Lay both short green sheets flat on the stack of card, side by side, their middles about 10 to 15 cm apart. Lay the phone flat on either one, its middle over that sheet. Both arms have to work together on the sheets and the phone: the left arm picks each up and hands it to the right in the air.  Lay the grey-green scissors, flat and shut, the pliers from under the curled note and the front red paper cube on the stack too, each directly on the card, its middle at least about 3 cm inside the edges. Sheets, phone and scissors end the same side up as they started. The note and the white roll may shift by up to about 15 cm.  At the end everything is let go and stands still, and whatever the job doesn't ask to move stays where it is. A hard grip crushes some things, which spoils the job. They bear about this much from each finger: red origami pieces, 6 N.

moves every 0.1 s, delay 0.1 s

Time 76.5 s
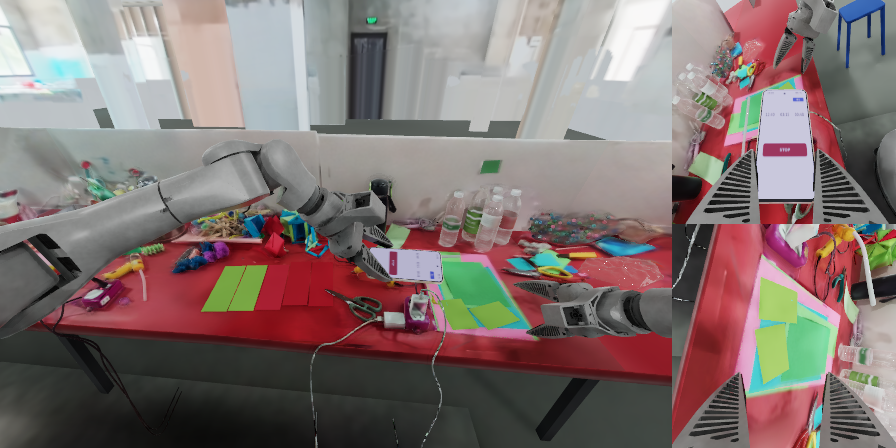C530 R617631372490571570490430570104e623577227 L532595371564573523482544412076e405539306 E500530

L504498498
hold
hold
hold
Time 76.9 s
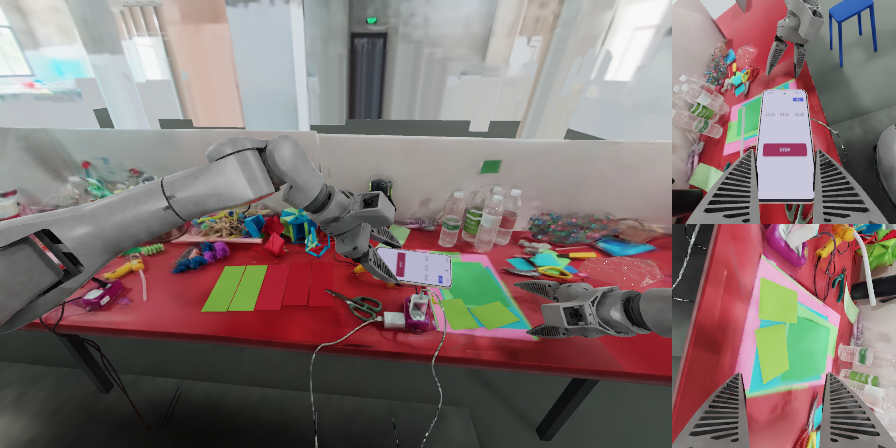C530 R617631372490571570490430570104e623577228 L533595370565573523481545413076e406538307 E500530

R496492503500501501500e500500502
R485472510501503505500e502498509
R469446516501504511500e505496517
R453427514500503515500e507493525
R437420503498501517500e508490529
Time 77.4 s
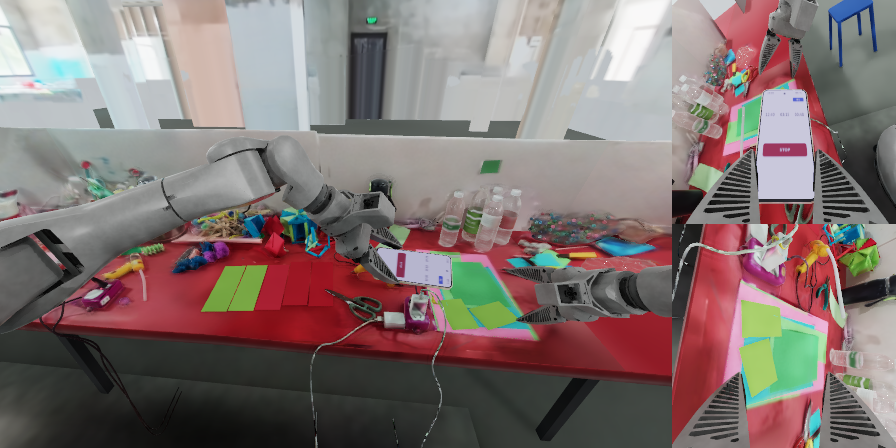C530 R605615375482570569502431572104e624575233 L533595370565573523480545413076e406538307 E500530

R425423486494498518500e508488529
R422435470491494516500e507486528
R430447460490492512500e507486524
R445463460491493508500e505488518
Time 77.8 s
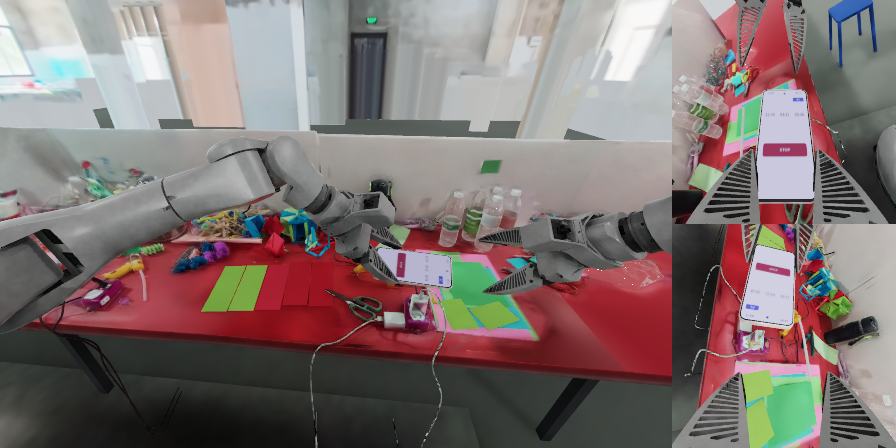C530 R574591363460572557512443581104e627571242 L533595370565573523480545413076e406538307 E500530

R467478472495496504500e503492511
R487490489e501497504
R497497498
hold
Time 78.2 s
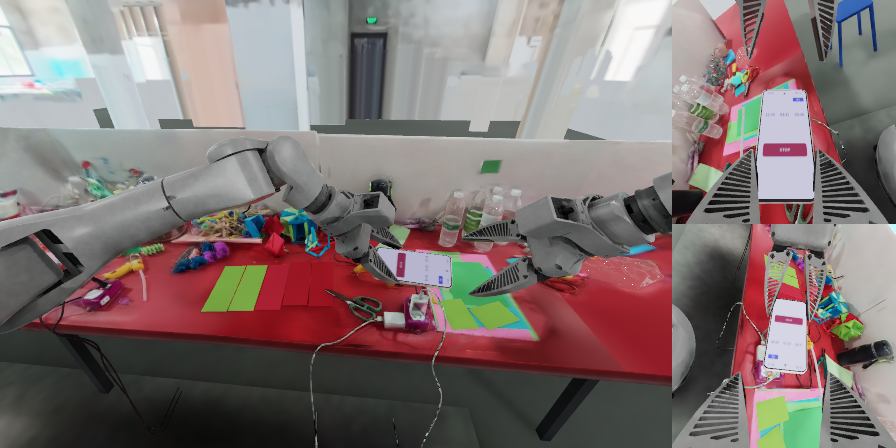C530 R566585357456573552511447584104e628569246 L533595370565573523480545413076e406538307 E500530

hold
hold
R495500502499500502500e500500503
R484502507498500505500e499499510
R474505513497502508500e499499516
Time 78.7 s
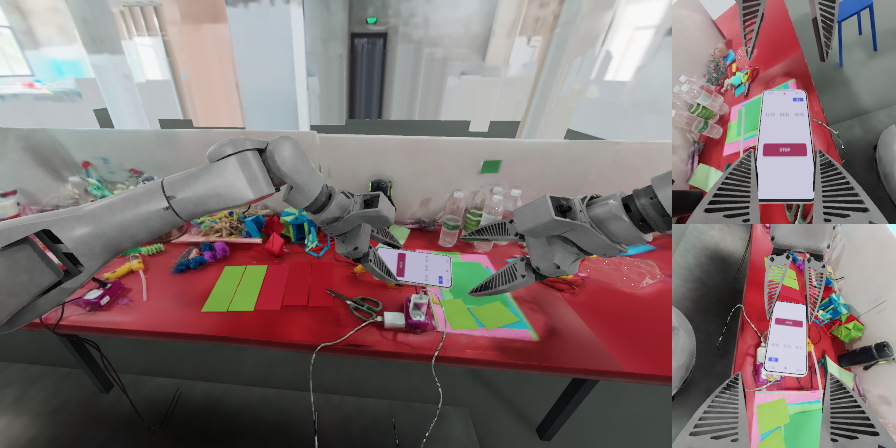C530 R562586357453573550512449585104e628568248 L533595370565573523480545413076e406538307 E500530

R472505516496503508500e499498520
R478505515496503506500e499497519
R488500513499503504500e500497513
R497498508e500498505
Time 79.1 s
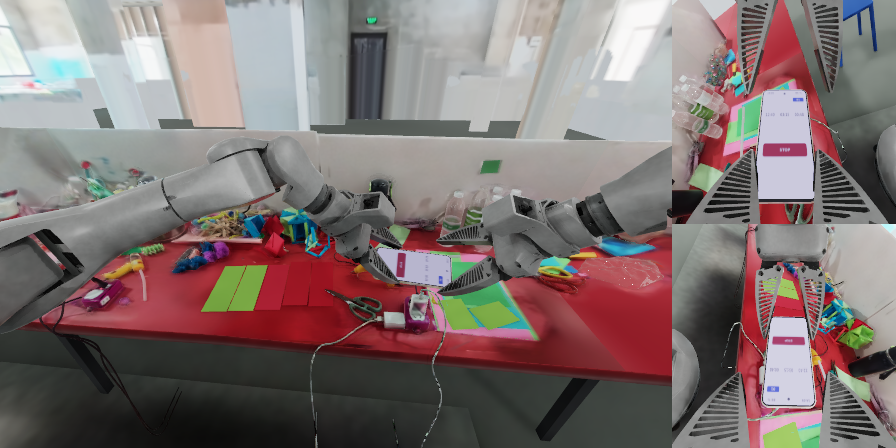C530 R552589362448571548519455587104e627568253 L533595370565573523480545413076e406538307 E500530

R500500502
hold
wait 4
R498509505e500499502
R494522512e499500504
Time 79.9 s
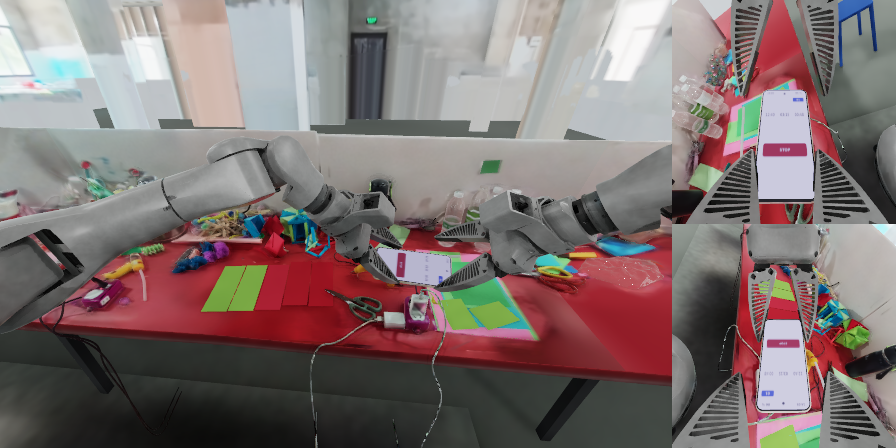C530 R552590363448570549521455587104e627568254 L533595370565573523480545413076e406538307 E500530

R492523513500499499500e499500505
R496508508e500499504
R500497505
R501496503
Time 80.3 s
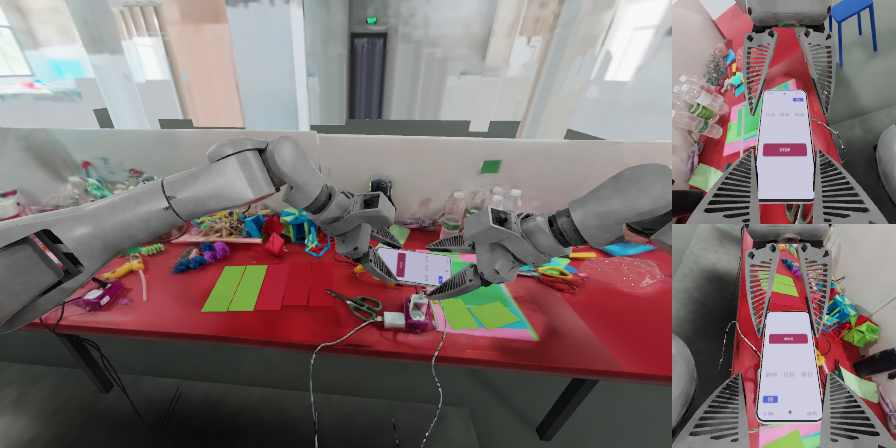C530 R550597365448571547520456588104e627568255 L533595370565573523480545413076e406538307 E500530

R501497503
R501497503
R500497503
R500498501
hold
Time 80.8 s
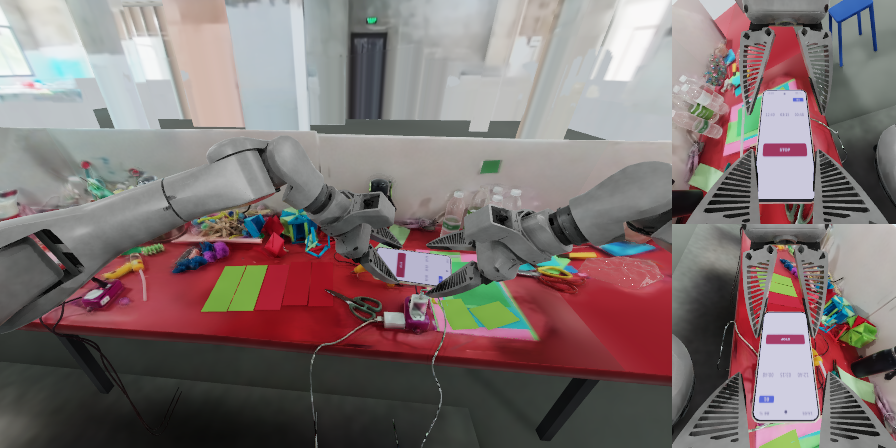C530 R550596366449571548520455587104e627568255 L533595370565573523480545413076e406538307 E500530

hold
hold
R500500500500500500460
R500500500500500500460
R500500500500500500460
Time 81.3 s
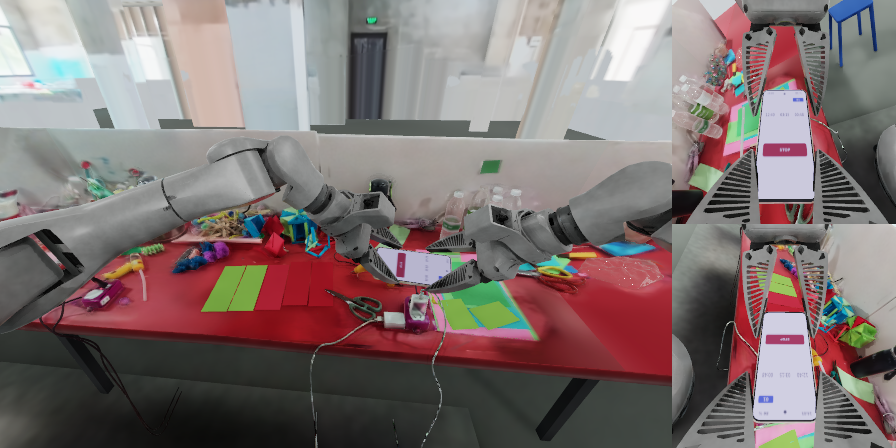C530 R550596366449571548520455587077e627568255 L533595370565573523480545413076e406538307 E500530

R500500500500500500460
R500500500500500500460
R500500500500500500460
hold
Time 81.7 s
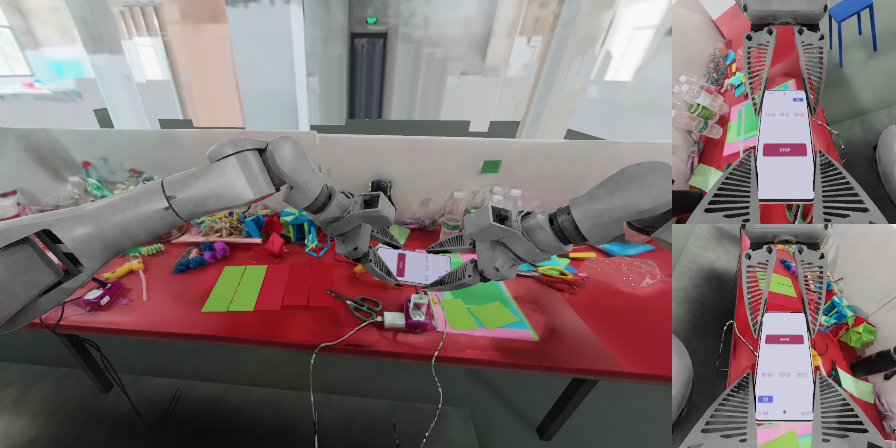C530 R550596366449571548520455587077e627568255 L533595370565573523480545413076e406538307 E500530

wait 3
L500500500500500500526
L500500500500500500526
L500500500500500500524
L499500499500500500505
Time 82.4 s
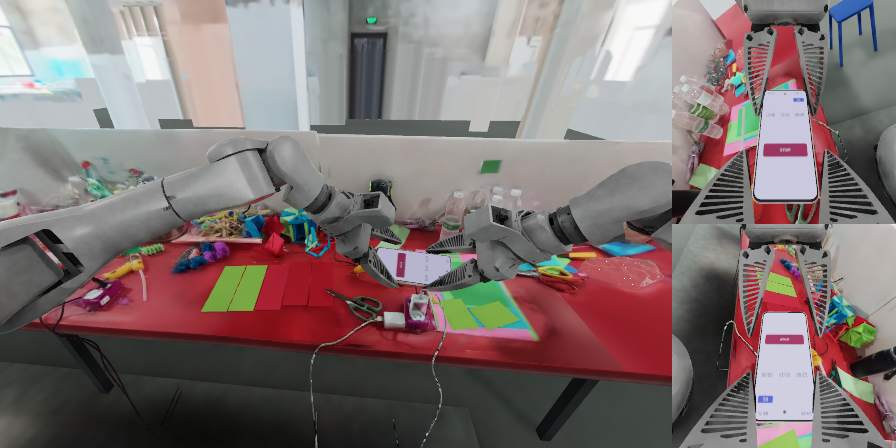C530 R550596366449571548520455587077e627568255 L533595370565573523480545413099e406538307 E500530

hold
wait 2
L497495497
L495490495
L494488493
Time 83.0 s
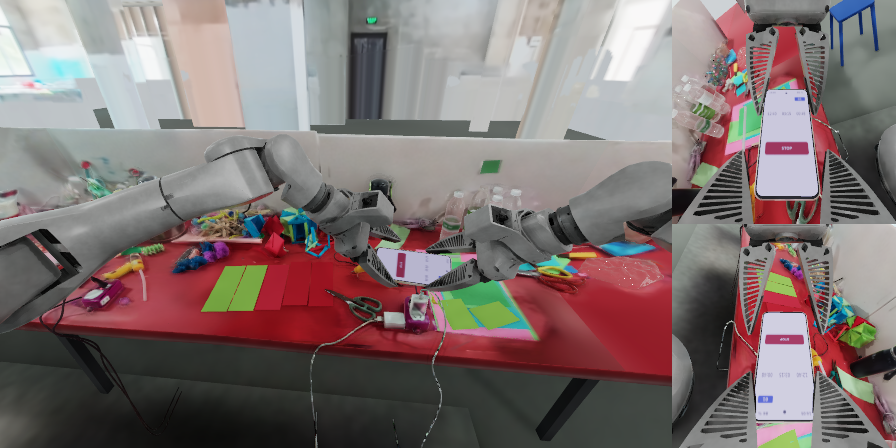C530 R550596366449571548520455587077e627568255 L532593370565572524481546413099e405537306 E500530

L494487493
L494488493
L497493495
L499498496
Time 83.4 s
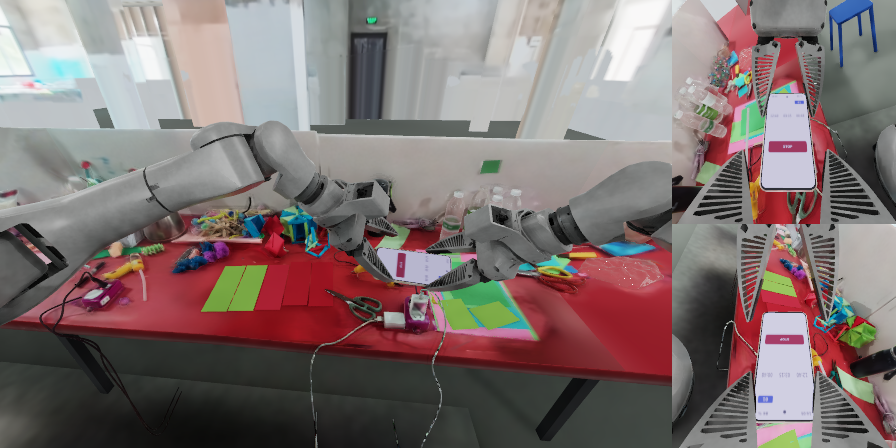C530 R550596366449571548520455587077e627568255 L530589369565572524481546413099e403536305 E500530

L500500496
L500500496
L501500496
L501500496
L500500498
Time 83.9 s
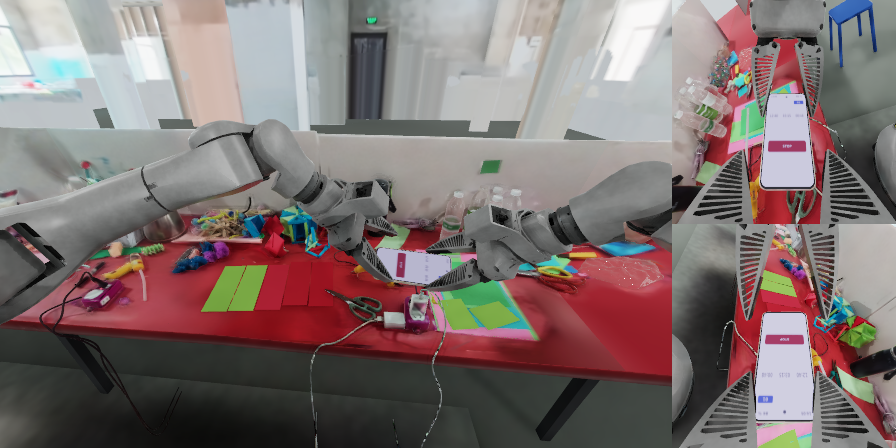C530 R550596366449571548520455587077e627568255 L530589368565573524481545413099e403535305 E500530

hold
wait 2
R504501501499503503490e499502497
R516502506495511510490e499506492
R535507509489522517490e498509485
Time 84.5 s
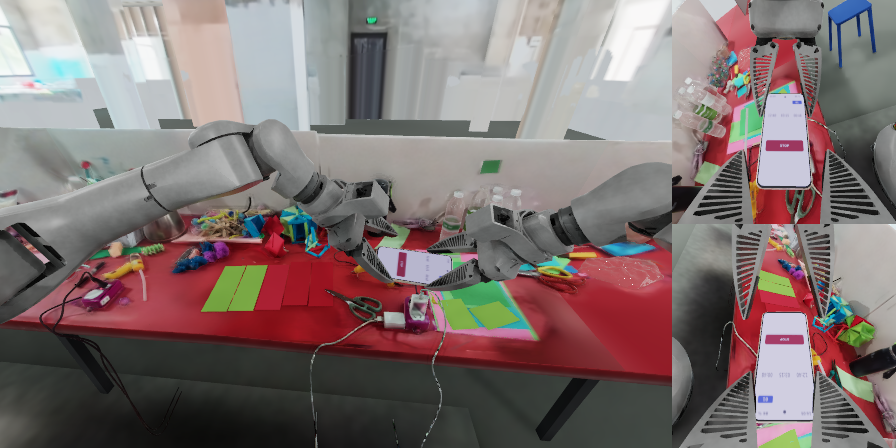C530 R552595367447569550527458587077e627569253 L530589368565573523481545413099e403535305 E500530

R556518507483532522490e497511478
R570531496478536523490e497512471
R576542482476536522490e497510468
R572544470477532519490e498507467
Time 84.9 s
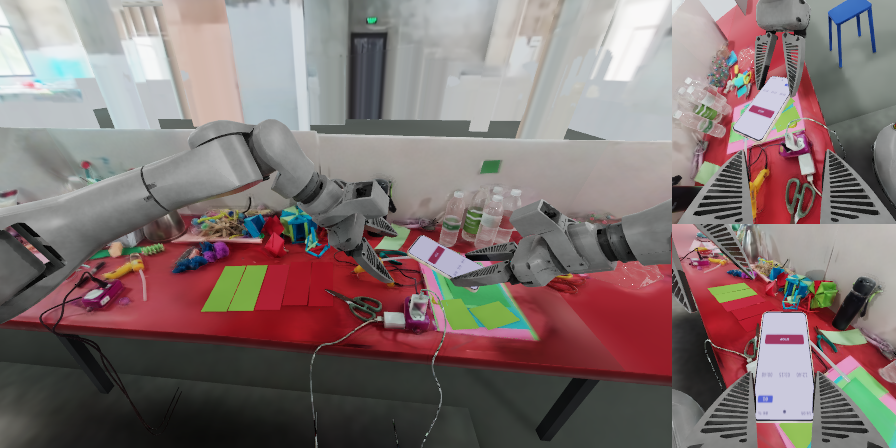C530 R578602368451566558573494569077e626572245 L530589368565573523481545413099e403535305 E500530

R557541465480525514490e498504471
R535530471486516509490e499502481
R513515485493507504490e499501491
R502505494498502501490
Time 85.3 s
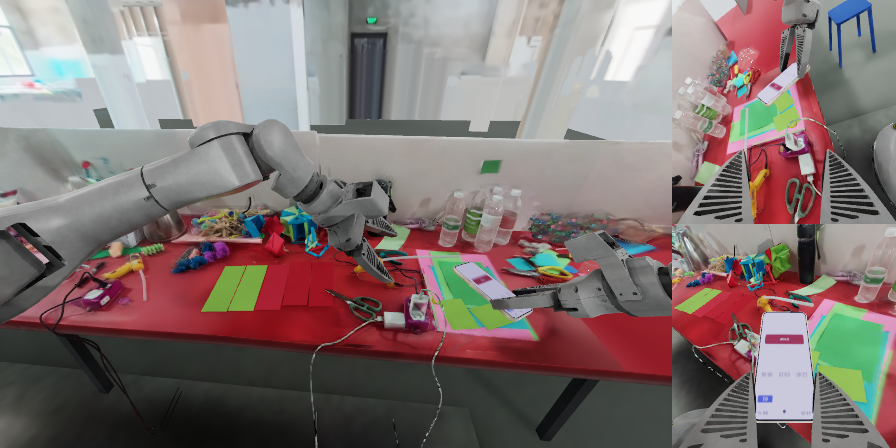C530 R593613358456570556586516548077e626574237 L530589368565573523481545413099e403535305 E500530

R500500498
R500500498
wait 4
R501504503e500499502
R506514512499503499490e500500506
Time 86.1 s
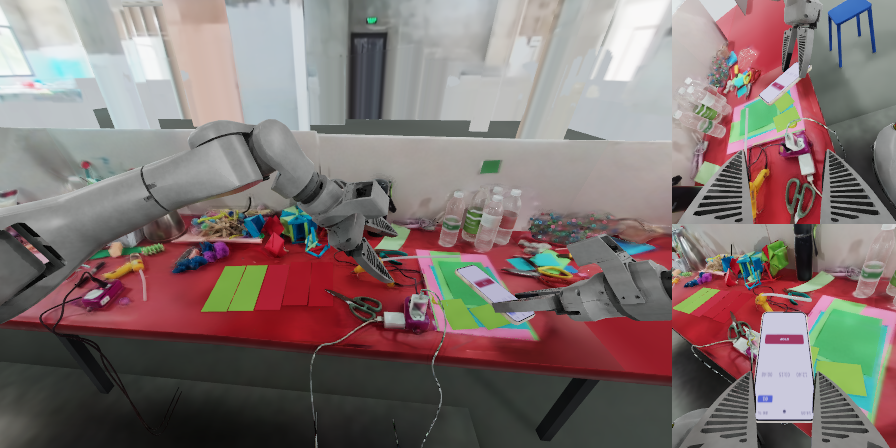C530 R594614358456570556587516547077e626574237 L530589368565573523481545413099e403535305 E500530

R513529523499506496490e499502511
R521536531500508494490e499503514
R528541533500510493490e499502515
R534542532499511491490e499501516
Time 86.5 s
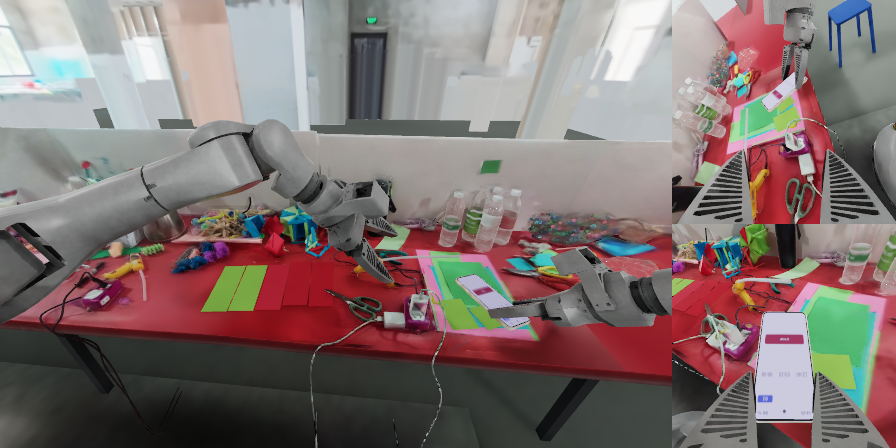C530 R601631367468575558592511537077e625575240 L530589368565573523481545413099e403535305 E500530

R536538526499510491490e500500515
R533527521500509492490e500499512
R522515514501506495490e500499507
R509503508501502498490e500499504
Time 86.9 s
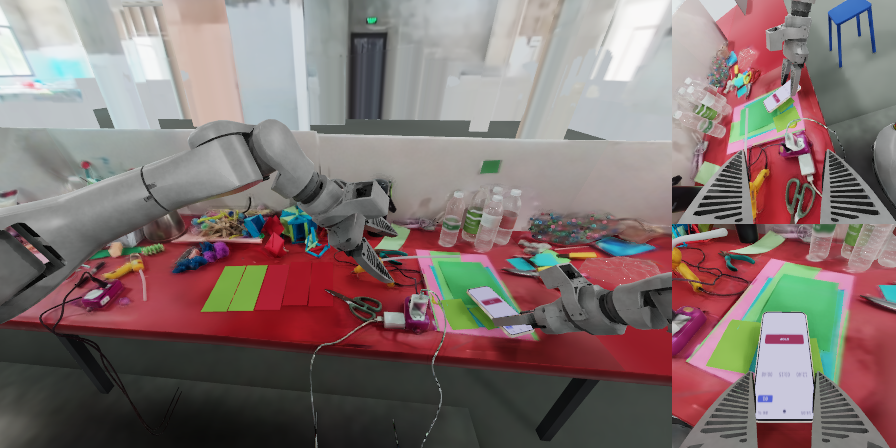C530 R614644374484579559597501525077e625575244 L530589368565573523481545413099e403535305 E500530

R502499504
R500499502
hold
hold
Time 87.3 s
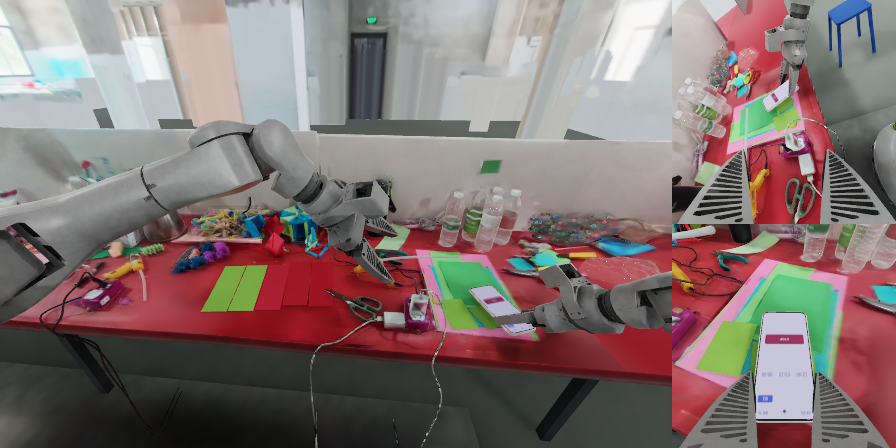C530 R614644374484579559597501525077e625575245 L530589368565573523481545413099e403535305 E500530

R501506502
R501512503
R502513504
R502508504
R501504503
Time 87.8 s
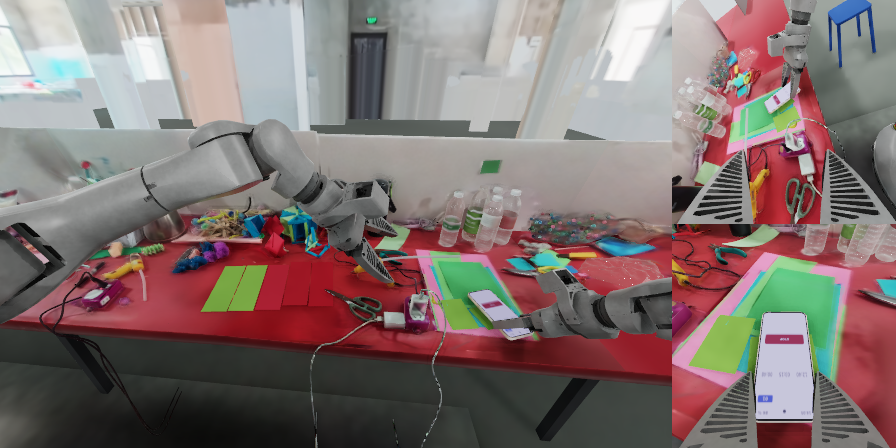C530 R614649375484579559597501525077e624576245 L530589368565573523481545413099e403535305 E500530

R501502502
R500502501
R501502501
R501502501500500500519
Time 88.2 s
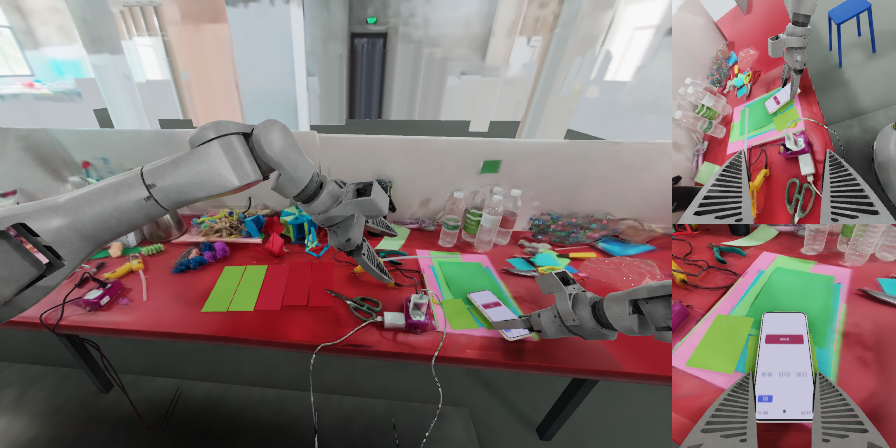C530 R614650375484579559597501525077e624576245 L530589368565573523481545413099e403535305 E500530

R501501501500500500519
R500500502501500499518
hold
hold
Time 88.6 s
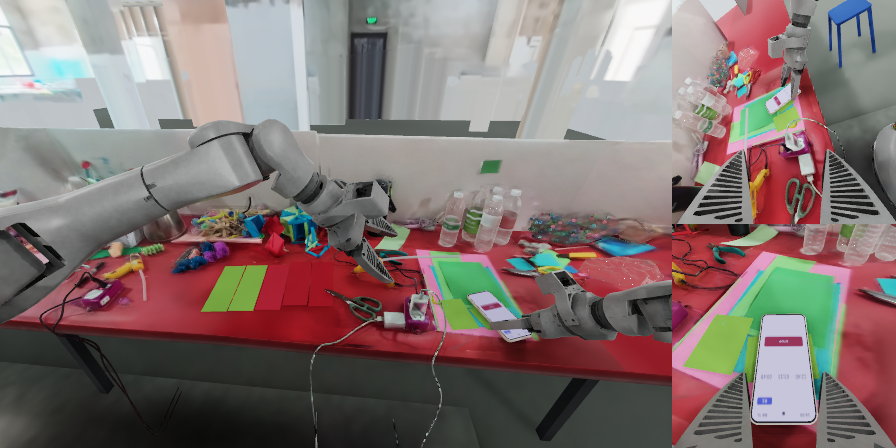C530 R615649376484579560597500525094e624576245 L530589368565573523481545413099e403535305 E500530

hold
hold
R500495499
R500488499
R501484500
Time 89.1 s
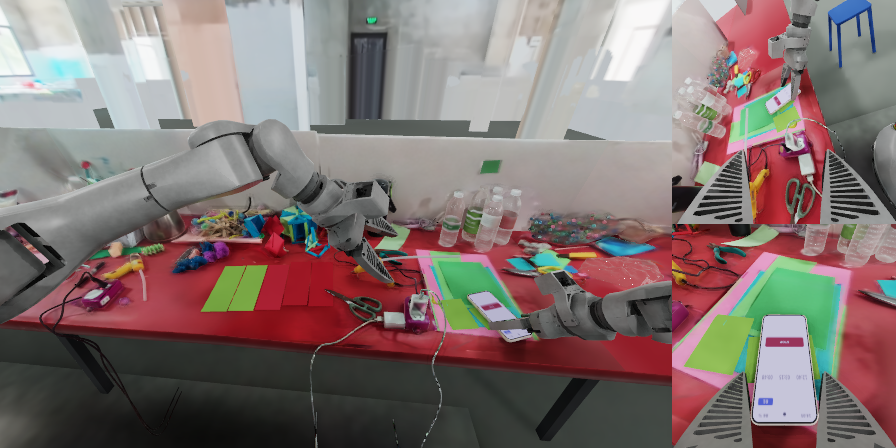C530 R614647376485578560597500525094e624576245 L530589368565573523481545413099e403535305 E500530

R500485498
R500488499
R500489498499500500460
R501486499499500501460
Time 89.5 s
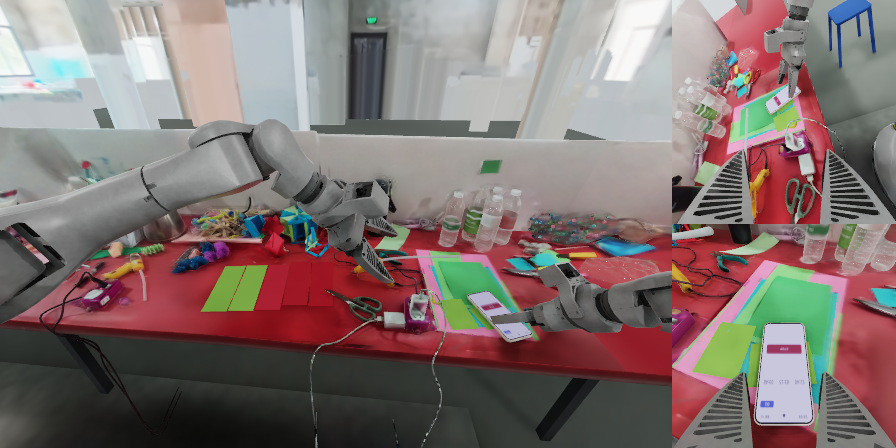C530 R614643375484579560597500525076e625575245 L530589368565573523481545413099e403535305 E500530

R501483500500500500462e500499504
R500483500500500500488e500499504
R499483500500500500495
R500483501
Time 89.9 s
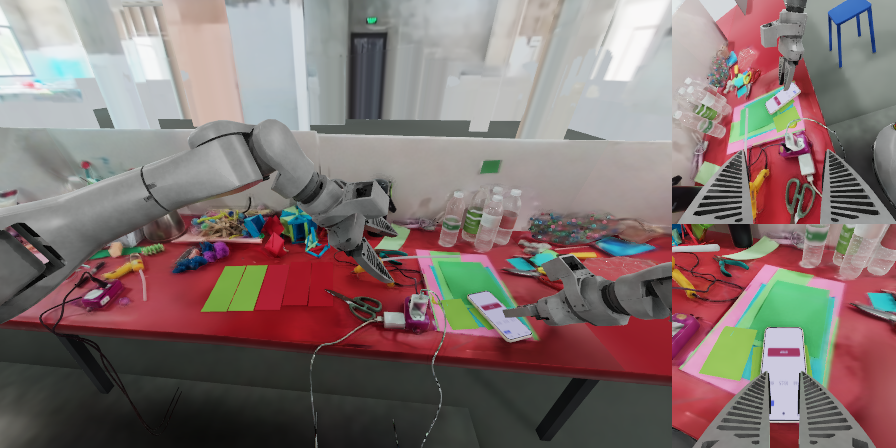C530 R615638375484579559597500525037e625574246 L530589368565573523481545413099e403535305 E500530

R500489501
R500494501
R500496500
R500497500
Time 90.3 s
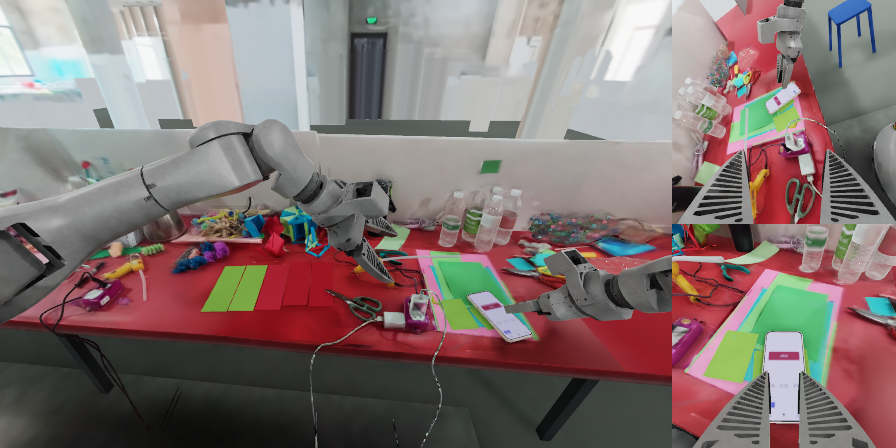C530 R614636375485579559597500525037e626573247 L530589368565573523481545413099e403535305 E500530

R500497500
R500498500
R501498500
R501498500
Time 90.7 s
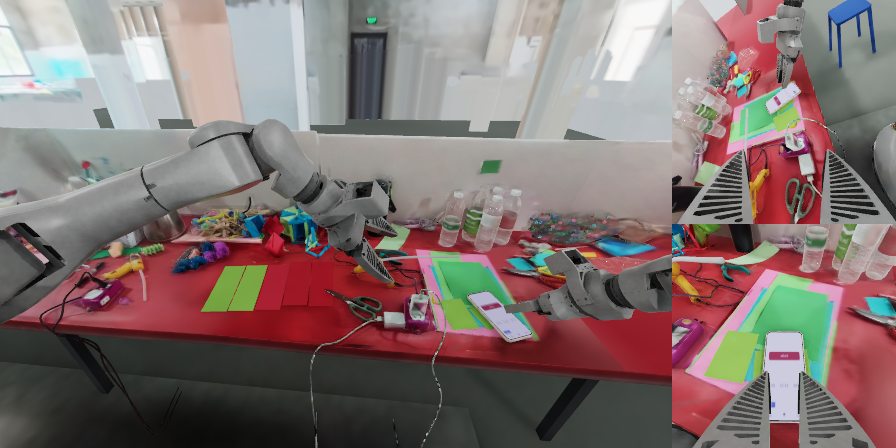C530 R615635375485579560597500525037e626573247 L530589368565573523481545413099e403535305 E500530

hold
hold
hold
L499512492498501501500e500501500
L495546469491503504500e498507497
